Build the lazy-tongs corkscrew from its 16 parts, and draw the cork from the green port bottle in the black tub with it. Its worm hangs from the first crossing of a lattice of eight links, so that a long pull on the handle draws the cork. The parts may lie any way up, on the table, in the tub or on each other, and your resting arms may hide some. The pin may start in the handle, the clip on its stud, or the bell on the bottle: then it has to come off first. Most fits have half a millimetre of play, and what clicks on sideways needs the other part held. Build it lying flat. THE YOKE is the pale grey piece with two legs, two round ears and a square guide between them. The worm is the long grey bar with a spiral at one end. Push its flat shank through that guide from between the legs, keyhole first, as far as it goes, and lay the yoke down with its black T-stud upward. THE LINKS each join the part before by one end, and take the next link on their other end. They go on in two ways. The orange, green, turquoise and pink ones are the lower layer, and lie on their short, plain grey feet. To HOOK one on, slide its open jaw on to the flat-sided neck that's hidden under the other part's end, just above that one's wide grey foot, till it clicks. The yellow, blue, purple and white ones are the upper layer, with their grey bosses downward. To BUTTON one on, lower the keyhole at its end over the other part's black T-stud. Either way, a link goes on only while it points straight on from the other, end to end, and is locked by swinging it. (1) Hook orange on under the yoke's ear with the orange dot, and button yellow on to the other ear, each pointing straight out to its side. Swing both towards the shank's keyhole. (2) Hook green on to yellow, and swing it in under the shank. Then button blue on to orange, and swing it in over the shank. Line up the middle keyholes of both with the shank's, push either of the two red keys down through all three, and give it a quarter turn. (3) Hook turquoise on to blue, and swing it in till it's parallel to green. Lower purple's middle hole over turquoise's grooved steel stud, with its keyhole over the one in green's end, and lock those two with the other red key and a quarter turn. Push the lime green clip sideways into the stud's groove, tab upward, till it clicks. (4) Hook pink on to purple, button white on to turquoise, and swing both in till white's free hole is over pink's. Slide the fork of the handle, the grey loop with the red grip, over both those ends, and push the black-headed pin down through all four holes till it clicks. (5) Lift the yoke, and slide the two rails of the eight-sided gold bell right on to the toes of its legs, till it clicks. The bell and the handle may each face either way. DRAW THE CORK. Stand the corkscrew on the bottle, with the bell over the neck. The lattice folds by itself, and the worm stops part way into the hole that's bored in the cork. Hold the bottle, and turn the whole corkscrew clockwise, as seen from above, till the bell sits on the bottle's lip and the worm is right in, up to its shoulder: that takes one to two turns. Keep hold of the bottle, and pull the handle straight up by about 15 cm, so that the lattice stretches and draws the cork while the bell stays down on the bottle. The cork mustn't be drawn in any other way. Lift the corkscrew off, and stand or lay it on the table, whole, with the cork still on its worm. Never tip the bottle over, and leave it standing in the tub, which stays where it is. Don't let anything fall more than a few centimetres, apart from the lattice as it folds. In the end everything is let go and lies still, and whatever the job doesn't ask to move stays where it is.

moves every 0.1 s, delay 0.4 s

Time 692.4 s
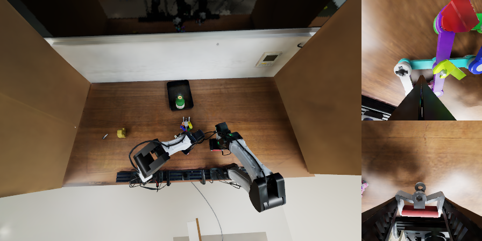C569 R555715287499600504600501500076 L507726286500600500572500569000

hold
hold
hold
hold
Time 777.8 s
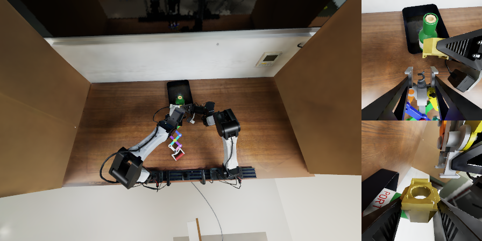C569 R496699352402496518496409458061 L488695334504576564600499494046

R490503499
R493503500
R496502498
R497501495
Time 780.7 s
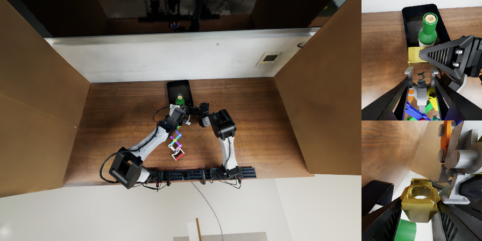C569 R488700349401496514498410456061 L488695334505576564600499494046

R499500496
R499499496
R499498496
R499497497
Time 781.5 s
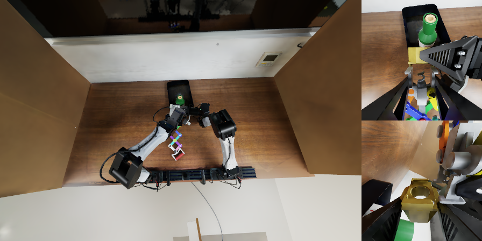C569 R489699349401495514498411455061 L488695334505576564600499494046

R499499498
hold
hold
hold
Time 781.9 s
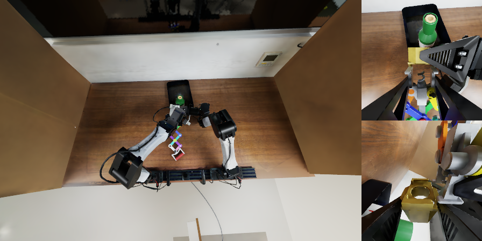C569 R488699348401495513498411454061 L488695334505576564600499494046

hold
R499500499
R499500498
R499500498501499499490
R499499498
R499499498
hold
R500502499
R500502500
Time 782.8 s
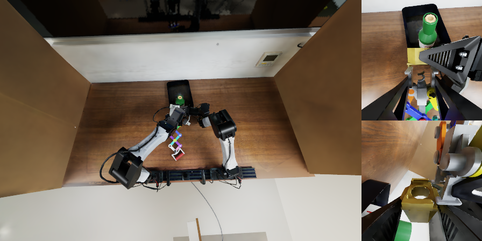C569 R488698348401494513499412453061 L488695334505576564600499494046

R500502500
hold
hold
hold
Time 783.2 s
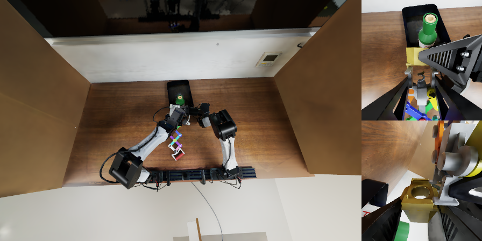C569 R488697348401494513499412453061 L488695334505576564600499494046

hold
R500502499
R501502499
R501502499
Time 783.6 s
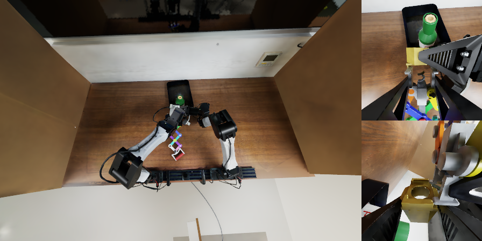C569 R488697348401495513498412453061 L488695334505576564600499494046

R501503499499500501490
R501503498
R501504498
R501505498
R501505498
R501505498
R501505499
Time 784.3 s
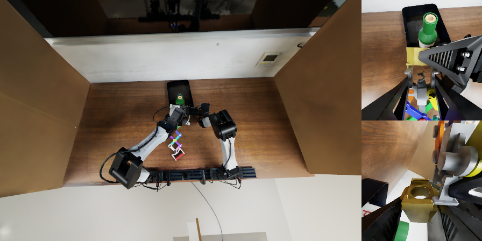C569 R488697348401494513498412452061 L488695334505577564600499494046

R501504498
R501505499
R500505499
R500505499
R500505499
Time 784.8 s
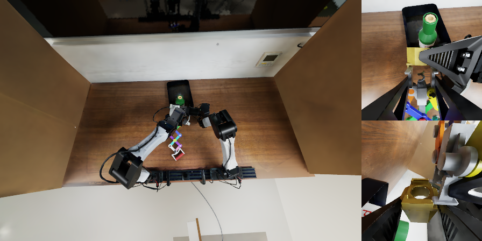C569 R488697348401494514498413452061 L488695334505577564600499494046

R500505499
R500504499
R500504499
R499503499
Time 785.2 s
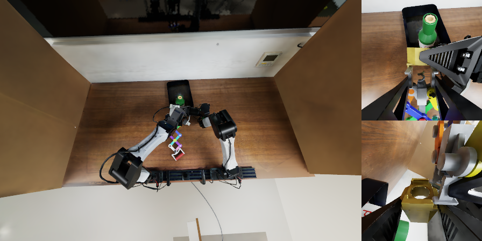C569 R488697348401494514499412452061 L488695334505576564600499494046

R499503500
R499502500
R499502500
hold
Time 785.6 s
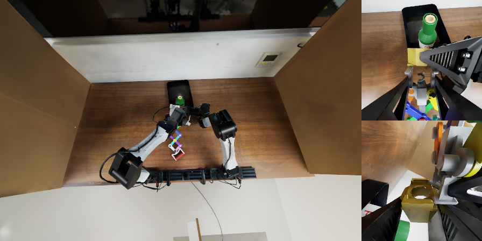C569 R488697347401494513499412453061 L488695334505576564600499494046

hold
R498500499
R498500499
R498500499
R497500498
R498499498
R498498498
R498497497
R498497497
R498496497
R498495497
R498494496
R499493496
R499493496
R498493496
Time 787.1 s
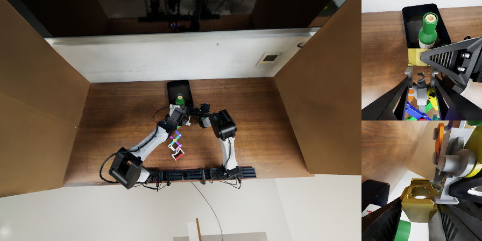C569 R489698347401494513499412453061 L488695334505577564600499494046

R498492496
R499492496
R499492496
R498492496
R498492497
R498492497
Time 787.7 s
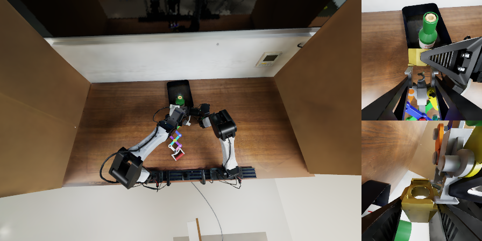C569 R489698347401495513499411454061 L488695334504577564600499494046

R497492497
R497492497
R498493497
R498496497
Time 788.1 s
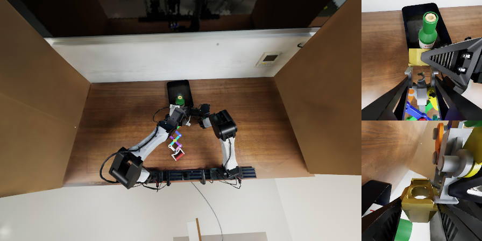C569 R489698347401495515498411455061 L488695334504577564600499494046

R498496497
R498496497
R499497497
R499497498
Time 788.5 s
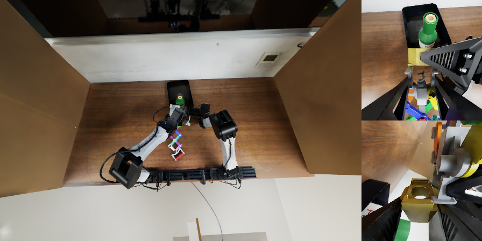C569 R489697347401495515498411454061 L488695334504577564600499494046

R499497498
R499497498
R499497498
R499497498
R499497498
R498498498
R498499499501497500490
R497499499501497500490
R497500500502496501490
R496499500502496501490
R496499500501496500490
R496500500501497500490
R496500499501497500490
R496500500501497500490
R496500500501497500490
R496499499501497500490
R497499499501497500490
R499499499 L502502499
R500499498 L503502499
R501499498 L503503499
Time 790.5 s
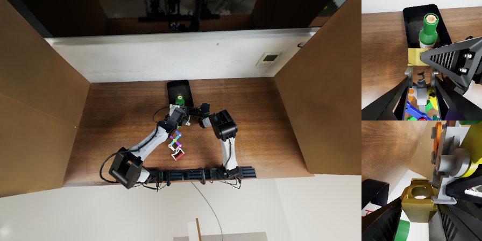C569 R488697347401495514498412453061 L487695334504576565600500495046

R501498498 L503503499
R501498498 L503503499
R501498498 L503503499
R501498498 L503503499
R501498498 L503503499
R501498498 L503503499
R501498498 L503503499
R501498498 L503503499
R501499498 L503503499
R501498498 L503503499
R501498498 L503503499
R501498498 L503503499
R501498498 L503503499
R501498498 L503503499
R501499498 L503503499
R501499498 L503503499
R499498498501498501490 L503503499
R498499498501497501490 L503503499
R497499499501497501490 L503503499
R496499499502496501490 L503503499
R496501499501496501490 L503504498
R496502498500497501490 L504506498498502499490
R497504498 L504507498497502499490
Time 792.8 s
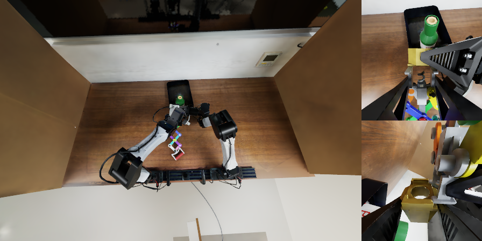C569 R488696348401494513499412452061 L487694334503576565600500495046

R496504498 L504507497497502499490
R496504498 L505507497497502499490
R495504498 L505507497497502499490
R495504498 L505507497497503499490
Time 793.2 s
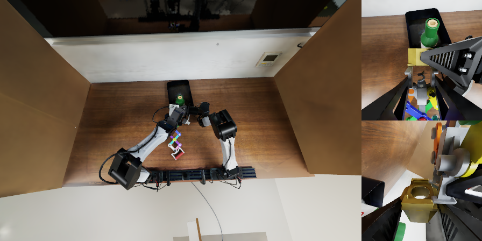C569 R487695348401494512500413451061 L487693335502575566600500496046

R495504498 L505507497497503499490
R495504498 L505507497497503499490
R495505498 L505507497497503499490
R496504498 L505508497497503498490
R497503498 L506508497497503498490
R497503497 L505508496497503499490
R498502497 L505508497497503499490
R498501497 L505508497497503499490
R499501497 L506508496497503498490
R499500496 L506508496497503498490
R500499496 L506508496497503498490
R500499496 L505508496497503499490
R500499496 L505508496497503499490
R500499496 L506508497497503498490
R500499496 L506508497497503498490
R500499496 L506508496497503498490
R499499496 L505508496497503499490
R500499496 L505508497497503499490
R500499496 L505508497497503498490
R500499496 L506508496497503498490
R500499496 L506508496497503499490
R500499496 L505508497497503499490
R500499496 L505508497497503498490
R500499496 L506508496497503498490
R500499496 L506508496497503499490
R500499496 L505508496497503499490
R501501497498499500490 L506508497497503498490
R503504499499500500490 L506508496496503498490
R504506499 L506508496496503498490
R505508500 L505508497497503499490
R506509500499501500490 L506508496497502500490
R507511500 L508508496497502502490
R507512500 L508508496497501503490
R507513500 L507509496496500503490
R506514501497502500490 L506510497496499504490
R506514501496502499490 L505510498496498504490
R506515502496502499490 L505510499496499503490
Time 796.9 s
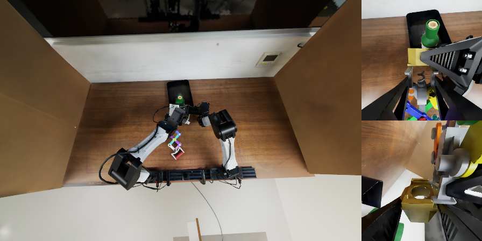C569 R487694348401493512501414449061 L487693335501574567600502497046

R506514501496502499490 L505510499497499501490
R506514501495502499490 L505510499497500500490
R506513501495502499490 L505510498496500499490
R506513501495502499490 L506510498496501499490
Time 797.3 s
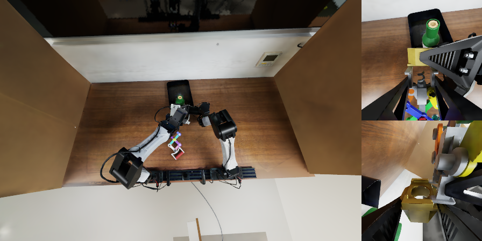C569 R487694348401492511501415447061 L487693334497574567600507498046

R506512500495502499490 L506509498496501499490
R506512500495502499490 L506509498496501499490
R506512500495502499490 L505510498496501499490
R505512500495502499490 L505509498497501499490
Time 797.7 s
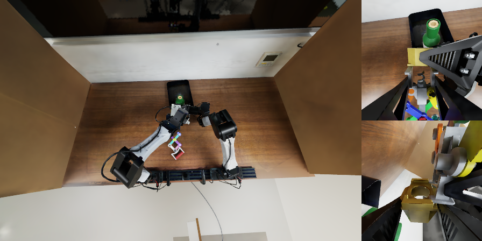C569 R487694348401492511501415447061 L487693335495574567600508499046

R505512500496502499490 L505509497497501499490
R505512500496502499490 L505509497497501499490
R505512500495502499490 L505509498497501499490
R505512500495502499490 L505510498497501499490
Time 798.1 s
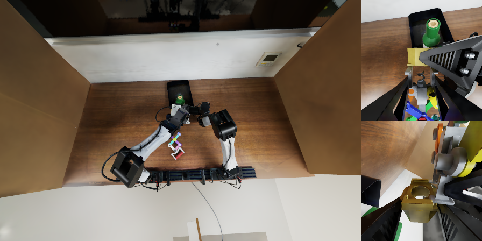C569 R488694348401492511501415447061 L487693335495574567600508499046

R505512500496502499490 L505509498497501499490
R505512500496502499490 L505509498497501499490
R505512500495502499490 L504509498497501499490
R505512500495502499490 L504509498497501499490
R505512500496502499490 L505509498497501499490
R505512500496502499490 L505509497497501499490
R505512500496502499490 L505509497497501499490
R505512500495502499490 L505509498497501499490
R505512500496502499490 L504509498497501499490
R505512500496502499490 L504509498497501499490
R505512500496502499490 L505509498497501499490
R505512500495502499490 L505509498497501499490
R505512500495502499490 L505509498497501499490
R505512500496502499490 L505509498497501499490
R505512500496502499490 L505509498497501499490
R505512500495502499490 L505509498497501499490
R506513501496502499490 L505509498497501499490
R506514502496502499490 L504509498497501499490
R506515503495502499490 L504509498497501499490
R506516504495503499490 L505509498497501499490
R506516504495503499490 L505509497497501499490
R506517505495503499490 L505509497497501499490
R507518506495503499490 L505509498497501499490
R507519506495503499490 L504509498497501499490
R504519505495503499490 L504509498497501499490
R502517505496502499490 L504507498497501499490
R501514505496503500490 L504505498
R500513505497503500490 L503504499
R500511506497503500490 L503502499
R499510506497503500490 L503501499
R497510506497503500490 L503501499
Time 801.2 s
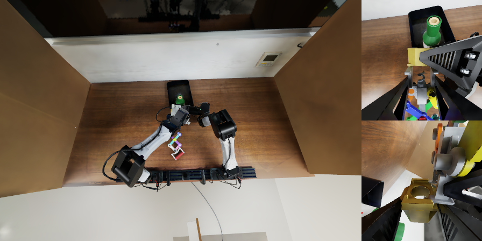C569 R488695348401493511501414449061 L487694335494575566600508499046

R496510506497503500490 L503501499
R495510506497503500490 L503501499
R494509506497503500490 L503501499
R495509506497503500490 L503501499
R495509506498503500490 L504501499
R496509506498503500490 L504501498
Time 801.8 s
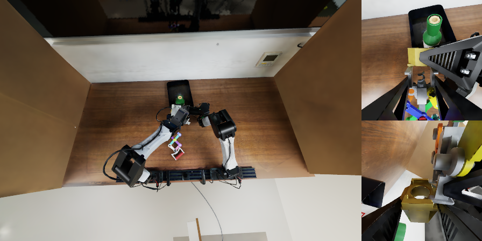C569 R487696348401493511501414449061 L487695335494575566600508500046

R496509506498503500490 L504501499
R496509506498503500490 L504501498
R496509506498503500490 L504501498
R497509506498503500490 L504501498
